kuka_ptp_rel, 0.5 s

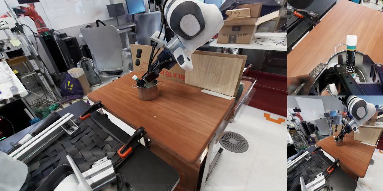R joints -3 46 -10 -92 39 92 25, 535 40 82, -44 65 -63, 83 56 0, 39. Camera 181 -380 352, 53 65 -54, 72 -69 -13

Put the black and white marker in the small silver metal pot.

PTP_REL {A1 -1.01, A2 -5.10, A3 -1.73, A4 4.34, A5 -1.66, A6 -8.66, A7 3.60}
GRIP(87.0)
